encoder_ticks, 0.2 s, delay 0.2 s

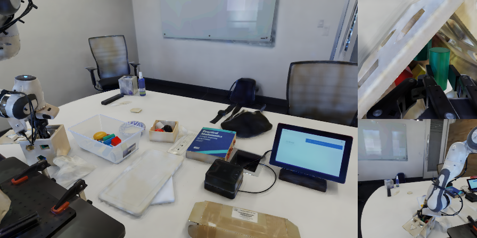R joints 33 46 13 -130 18 187 36, 365 394 81, 5 24 -97, 22 94 24, 27. Camera -61 -625 642, 76 47 -45, 52 -86 -3
2425,2568,2199,572,2252,4173,2454,27

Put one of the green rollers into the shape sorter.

2423,2600,2200,595,2246,4189,2449,0
